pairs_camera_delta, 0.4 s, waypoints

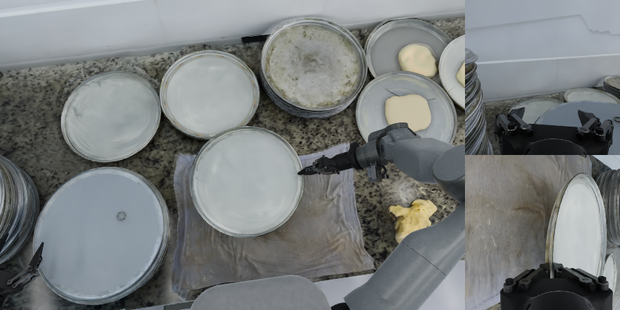R 210 56 1214, -74 26 61, -66 -18 -72, 7. L -493 201 940, 23 -82 53, 97 23 -7, 89. Camera 1284, 0 -33 -95

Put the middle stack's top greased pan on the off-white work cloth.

R: position x=+44 y=+66 z=+21 rotation rx=-0.9 ry=-2.9 rz=-9.0 grip=-7
